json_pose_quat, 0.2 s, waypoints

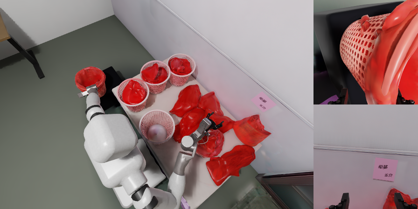R 590 -144 686, 100 5 -2, 5 -100 6, 69. L 49 844 231, 3 59 -81, 12 80 58, 70. Camera 77 -215 1576, 26 37 -89, 81 -58 0
{"right": {"position": [0.590, -0.144, 0.686], "rotation": [0.004, 0.712, 0.042, 0.701], "gripper": 0.069}, "left": {"position": [0.049, 0.844, 0.231], "rotation": [0.005, -0.059, -0.950, -0.308], "gripper": 0.070}}

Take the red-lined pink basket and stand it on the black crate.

{"right": {"gripper": 0.070}, "left": {"position": [0.051, 0.844, 0.239], "rotation": [0.004, -0.059, -0.950, -0.307]}}
